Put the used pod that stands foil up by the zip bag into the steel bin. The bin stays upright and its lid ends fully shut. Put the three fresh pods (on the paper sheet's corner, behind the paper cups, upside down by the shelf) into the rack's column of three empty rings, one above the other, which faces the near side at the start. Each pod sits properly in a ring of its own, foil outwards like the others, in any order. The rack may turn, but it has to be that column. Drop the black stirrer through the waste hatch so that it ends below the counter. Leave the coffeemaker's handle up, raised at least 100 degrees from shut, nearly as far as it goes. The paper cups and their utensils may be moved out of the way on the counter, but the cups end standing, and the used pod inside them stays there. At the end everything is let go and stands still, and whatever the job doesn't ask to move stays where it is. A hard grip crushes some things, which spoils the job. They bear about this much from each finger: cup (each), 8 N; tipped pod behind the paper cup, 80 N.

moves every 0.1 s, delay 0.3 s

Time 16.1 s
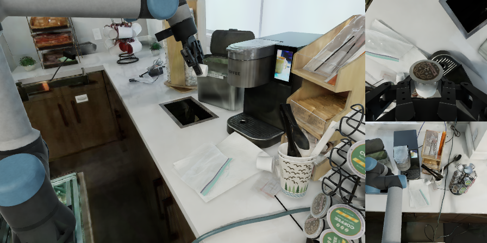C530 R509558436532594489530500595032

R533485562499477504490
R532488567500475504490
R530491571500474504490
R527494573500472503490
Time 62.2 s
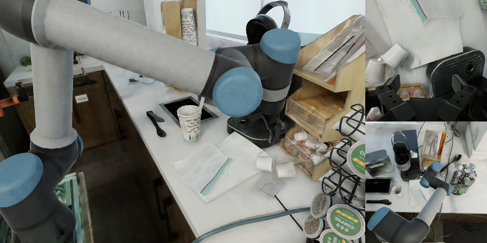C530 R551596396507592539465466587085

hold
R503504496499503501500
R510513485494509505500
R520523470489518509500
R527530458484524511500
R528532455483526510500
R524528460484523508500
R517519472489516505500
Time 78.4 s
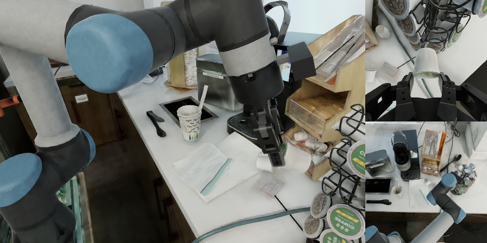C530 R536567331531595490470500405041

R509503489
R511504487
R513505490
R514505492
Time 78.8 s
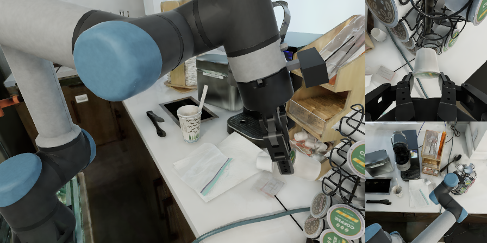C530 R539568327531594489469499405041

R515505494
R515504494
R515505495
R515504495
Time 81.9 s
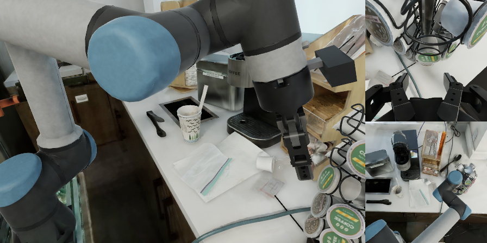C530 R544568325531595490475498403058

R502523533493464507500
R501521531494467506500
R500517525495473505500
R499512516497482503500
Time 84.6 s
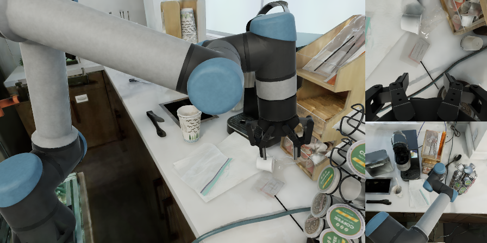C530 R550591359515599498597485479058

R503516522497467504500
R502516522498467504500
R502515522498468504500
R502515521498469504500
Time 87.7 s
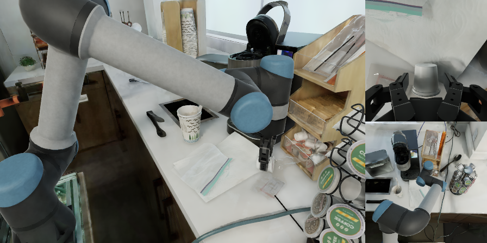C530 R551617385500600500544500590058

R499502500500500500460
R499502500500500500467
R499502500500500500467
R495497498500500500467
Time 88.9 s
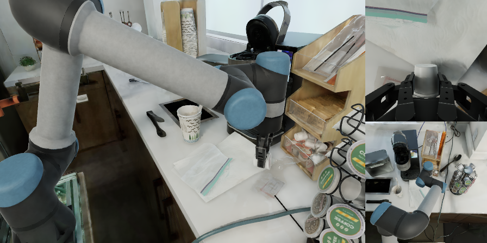C530 R549615384500600500545500589033

R500498499
hold
hold
hold
hold
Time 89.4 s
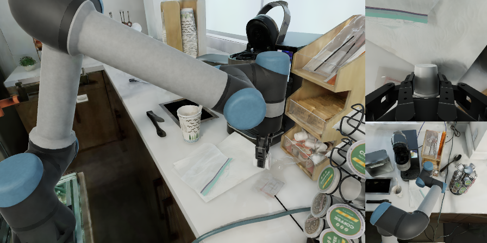C530 R549614384500600500545500589033

R498500496500508500490
R496500493500516500490
R494500490501522500490
R495500490501523500490
R495500490501523500490
R496499490500523500490
R495499490501522500490
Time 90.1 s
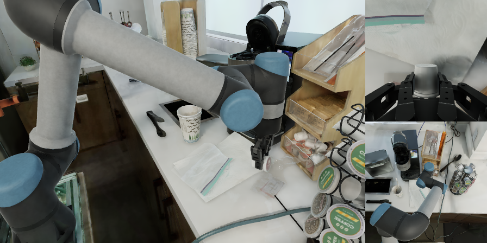C530 R547614381500600500561500579033

R495499490501522500490
R495500490501522500490
R496500491500522500490
R496500491500523499490
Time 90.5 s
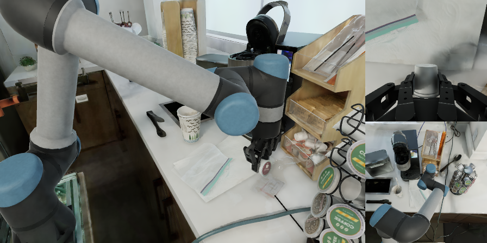C530 R545614378500600501581500559033

R495500491500523499490
R495499490501523499490
R495499490501522500490
R496499490501522500490
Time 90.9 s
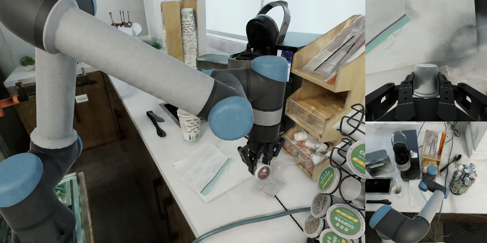C530 R543614374500600502594499533033

R496500490500522500490
R496500490500522500490
R495500490501522500490
R495500490501523500490
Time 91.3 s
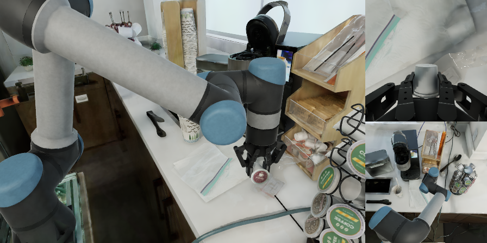C530 R541614371501600502600499506033

R495500490501523499490
R495500490500523499490
R495500490500522499490
R496499490500522500490
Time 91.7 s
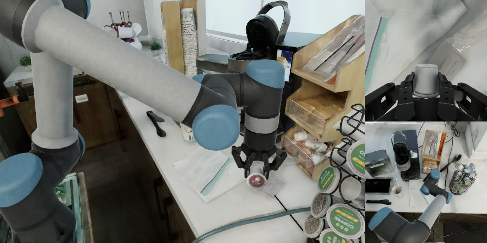C530 R539614367501600503597500477033

R496499490501522500490
R495499490501523500490
R495500490501523500490
R495500490500522500490
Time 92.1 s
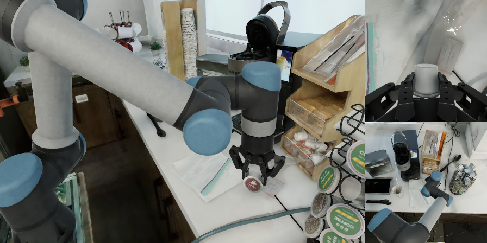C530 R537614364502600502587499451033

R495500490500522500490
R495500490500522500490
R496501490501522499490
R497503491501518499490
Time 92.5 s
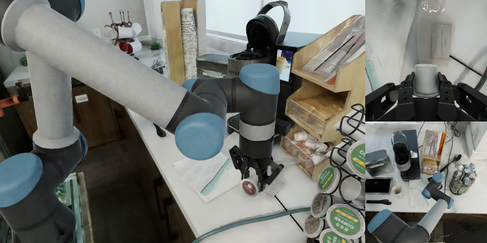C530 R535614360503600503570500429033

R497505493500516499490
R498508496500509500490
R499510498500505500490
R500510499
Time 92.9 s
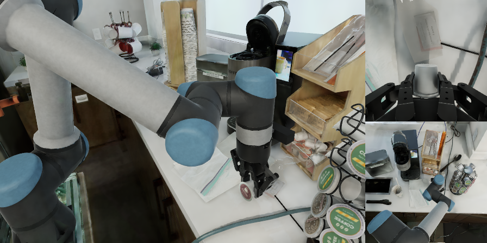C530 R534614357504600503551500414033

R501506500500501500525
R501503500500500500525
R501502500500500500525
R500502500500500500517
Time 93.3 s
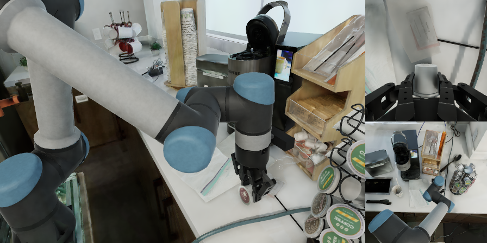C530 R533617356504600502544500410033

R498501499502500497506
R495499498503500493500
R494498497504500492500
R495497497503500492500
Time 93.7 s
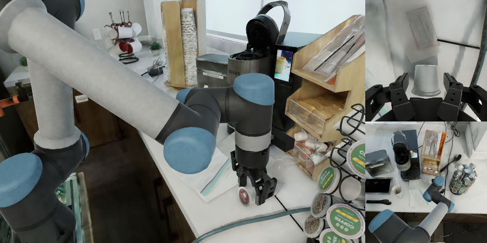C530 R533618356505600502544500410058

R496497497503500493500
R495497497503500493500
R496497498503500494500
R497497498503500494500
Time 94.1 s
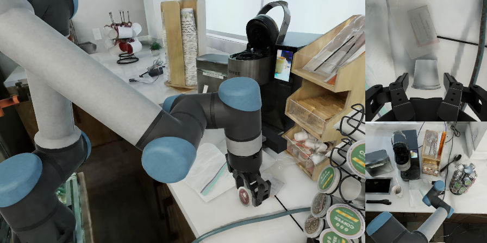C530 R531617355512599506544500410058

R497497499503500494500
R497498498502500495500
R497498499502500496500
R498498498501500496500
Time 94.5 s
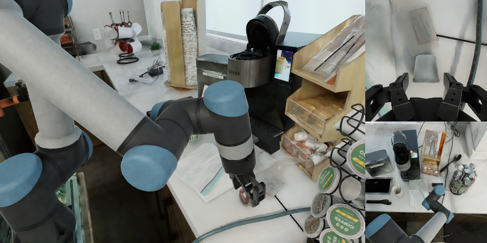C530 R530616354521597511544500410058

R498498499502500496500
R499498499501500497500
R499498499501500497500
R498498499501500497500
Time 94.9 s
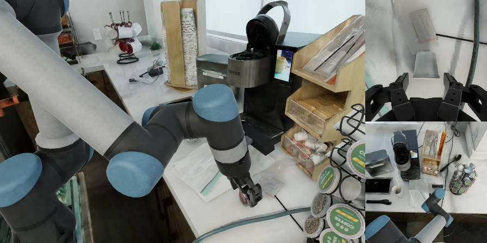C530 R529616354526596513544500410058

R498499499502500497500
R498498499502500497500
R499498499501500497500
R498498499501500497500
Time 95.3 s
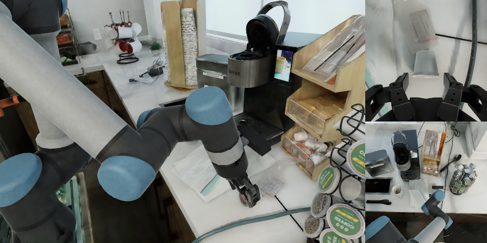C530 R528615353529595514544500410058

R499498499501499497500
R498498499501499497500
R498498499501500496500
hold
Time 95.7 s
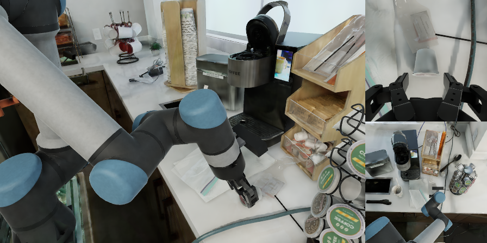C530 R527615353532593516544501410058

hold
hold
hold
hold
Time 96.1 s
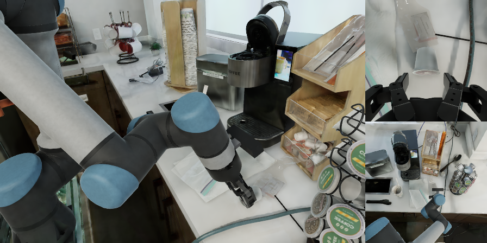C530 R526615353536592517544500410058

R502503501
R503507501
R503509502
R502509502501501500500
R502508503
R501506502501501500460
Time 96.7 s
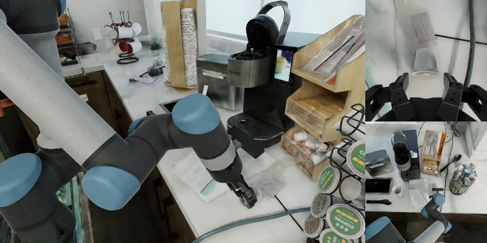C530 R527616353536592517544500410058

R500503501500500500460
R500501501500500500460
R499502501500500500460
R499502501500500500460
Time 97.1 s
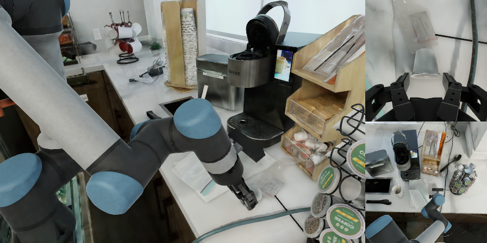C530 R528618353536591518543500410055

R500501500500500500460
R498495500
R497490499
R496485498
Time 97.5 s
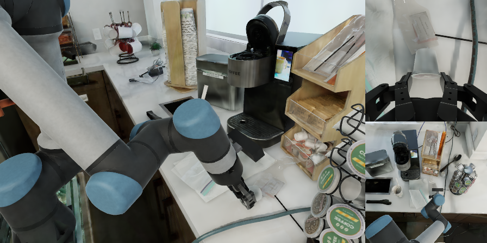C530 R528618353537591518543500410046

R497485498
R498490498
R500495499
R501498499
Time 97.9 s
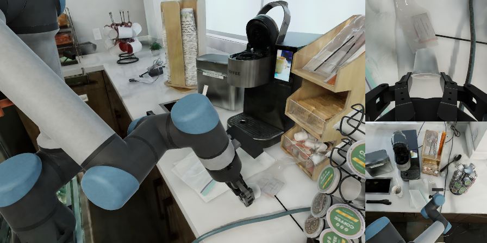C530 R527615353536591518543501410046

R501498499
R501498499
R501498500
R501499500
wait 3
R503496497500501501490
R510486491500506502490
R519471481500513504490
R525455473500520506490
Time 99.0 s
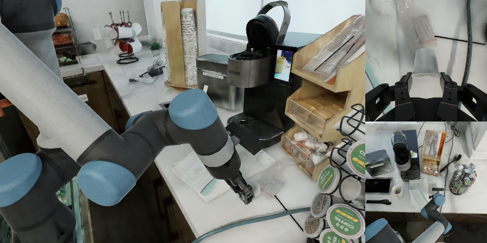C530 R526613353536591518543500410046

R527441468500524507490
R524429466500527507490
R519421467499529507490
R512417470499530506490
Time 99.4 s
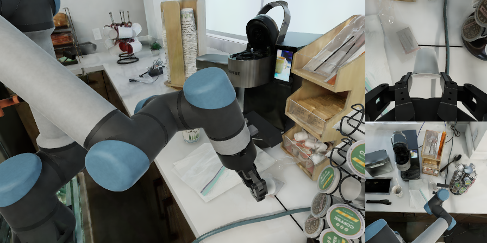C530 R533601346534593512526503404046

R506419474498528505490
R500428480498524503490
R496443486498518502490
R495464492499512501490
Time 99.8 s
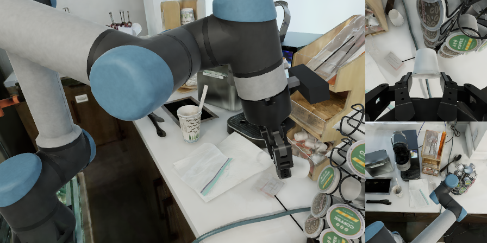C530 R540573334528596499490502401046

R497483497500505501490
R499496499
hold
hold
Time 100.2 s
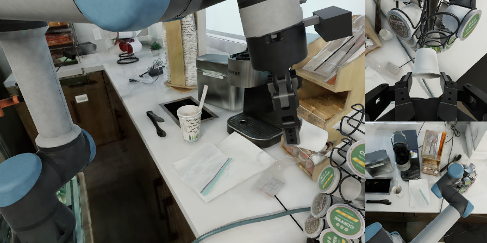C530 R539554329524597492469500405046

hold
R503503495
R506504490
R508505486
R506504489
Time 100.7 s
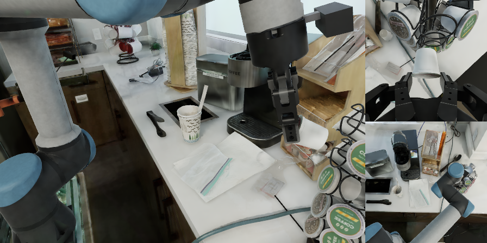C530 R539553329524597492469500405046

R508504492
R511505493
R509504495
R510504495
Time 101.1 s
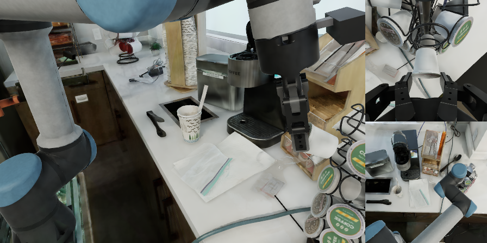C530 R541555325524597492468500405046

R511504496
R515505494
R515505495
R513504496
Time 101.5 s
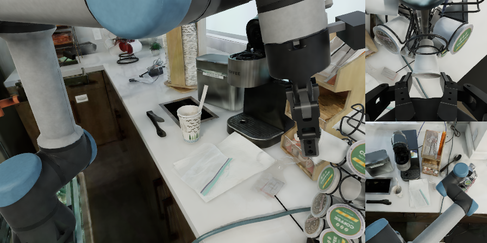C530 R545556323524597492468500405046

R511504497
R508503498
R508503498
R505502499500500499514
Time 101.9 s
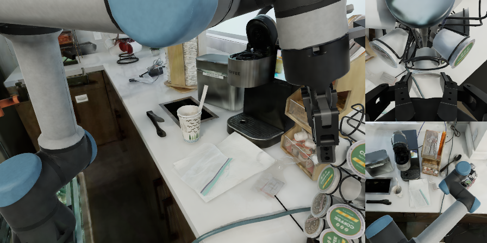C530 R549558322524597492468500405046

R503501500500500499512
R501501501500500500512
R501501501500500500507
hold
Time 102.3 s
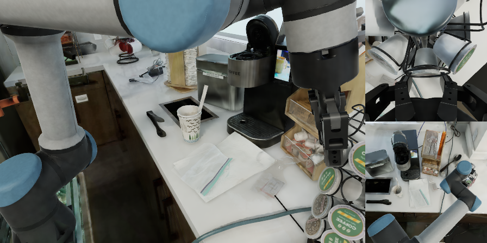C530 R551559321524597492468500405046

hold
R495496502
R491493504
R487490505
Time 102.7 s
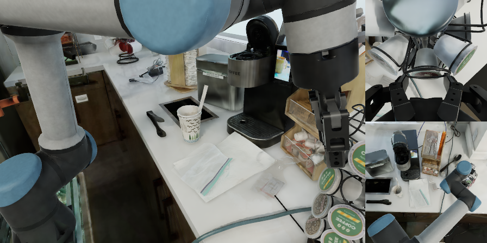C530 R552559321525597492468500405058

R487490505
R486490505
R486490504
R488492503
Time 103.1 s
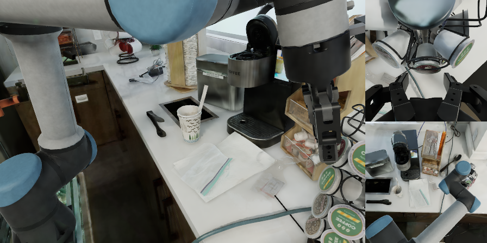C530 R549556322525597492468500405058

R493495502
R497499501
hold
hold
